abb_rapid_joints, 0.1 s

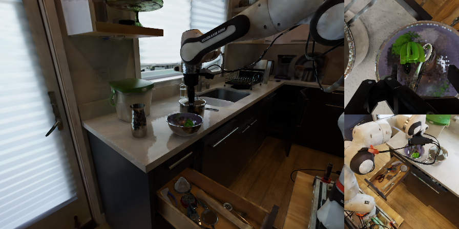R joints 32 17 -36 -98 6 114 -45, 637 -12 149, 1 -8 -100, -64 77 -7, 73. Camera 158 654 417, 63 -69 -36, -74 -67 0
MoveAbsJ [32.2,17.4,-35.9,-98.0,6.3,113.6,-44.8], vmax, fine, tool0;
g_MoveTo 72.9;

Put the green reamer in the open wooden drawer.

MoveAbsJ [31.6,19.8,-35.1,-101.9,7.5,120.6,-47.0], vmax, fine, tool0;
g_MoveTo 73.5;
